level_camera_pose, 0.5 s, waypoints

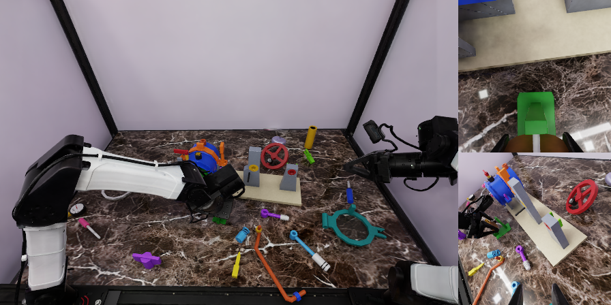R 311 417 429, -75 47 47, 65 38 66, 24. L -41 587 427, 15 87 48, 96 -1 -29, 47. Camera 634, -1 65 76, 100 2 0
R578604357425547547565538566024 L490647357515587548596499471047

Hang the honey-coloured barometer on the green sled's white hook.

L490648357515586548596499471003
